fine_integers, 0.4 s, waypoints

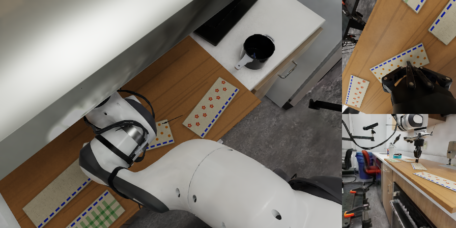R 605 85 78, -1 -1 -100, 80 59 -1, 0. Camera 325 141 907, 28 -26 -93, -68 -73 0
60487,8513,7833,-14108,-27989,164,43

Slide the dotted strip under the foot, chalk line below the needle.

60813,8559,4024,-14113,-28042,8,0
